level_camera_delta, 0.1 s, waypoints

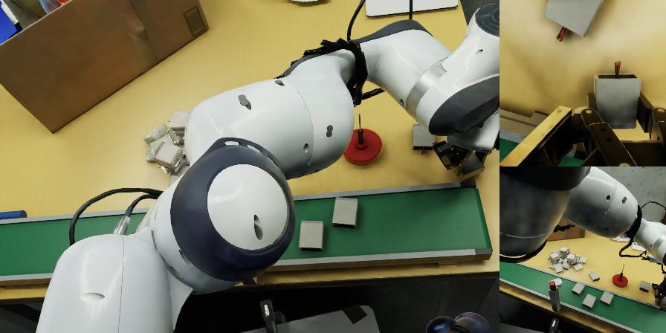R 212 844 476, 0 100 -1, 95 0 31, 41. Camera 871, -19 84 52, 98 22 0

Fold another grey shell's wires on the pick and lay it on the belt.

R479460518501482500460
